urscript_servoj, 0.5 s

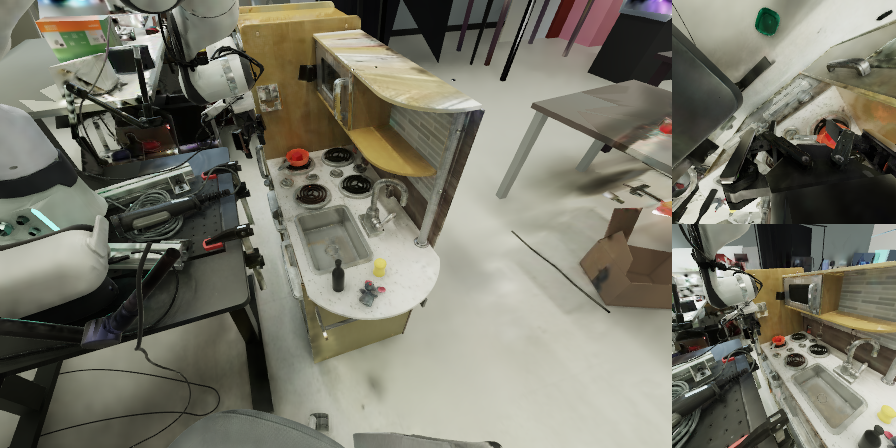R joints -9 59 45 -118 -83 137 131, 408 346 110, 10 -5 -99, 58 81 2, 87. Camera 431 -603 662, 19 68 -71, 96 -27 0
servoj([-0.1490, 1.0271, 0.7898, -2.0667, -1.4510, 2.3945, 2.2937])
rq_move(3)

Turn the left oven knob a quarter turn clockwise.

servoj([-0.1485, 1.0183, 0.7905, -2.0719, -1.4459, 2.3907, 2.2956])
rq_move(0)
